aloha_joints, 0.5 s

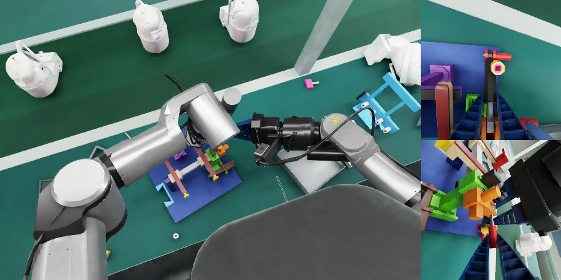R joints -10 -45 20 -86 64 -43 -67, 406 -127 114, 44 81 -38, 52 12 85, 12. L joints -81 14 -76 -67 63 72 -2, 421 -66 93, 23 -3 -97, 30 -95 10, 20. Camera 144 23 878, 31 -11 -94, -33 -95 0
[-1.421, 0.238, -1.330, -1.163, 1.101, 1.250, -0.034, 0.20, -0.176, -0.778, 0.341, -1.502, 1.119, -0.759, -1.163, 0.12]

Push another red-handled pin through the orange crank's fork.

[-1.447, 0.243, -1.369, -1.163, 1.136, 1.226, -0.046, 0.00, -0.174, -0.772, 0.345, -1.507, 1.123, -0.751, -1.159, 0.00]
